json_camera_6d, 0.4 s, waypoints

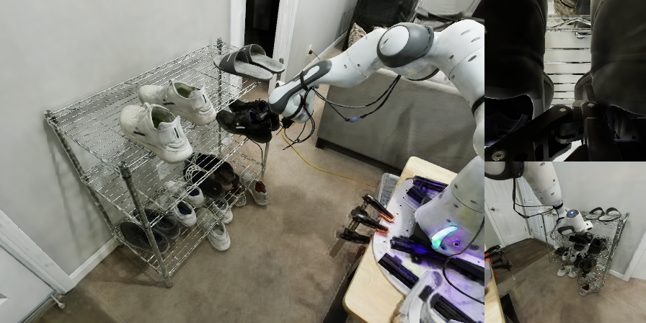R 72 -207 1242, -56 28 78, -57 56 -61, 10. Camera 661, 4 -71 -70
{"arm": {"position": [0.072, -0.207, 1.242], "rotation": [0.604, 0.782, 0.158, -0.565, 0.559, -0.607], "gripper": 0.010}}

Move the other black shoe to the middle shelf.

{"arm": {"position": [0.060, -0.205, 1.263], "rotation": [0.603, 0.780, 0.170, -0.563, 0.566, -0.602], "gripper": 0.000}}
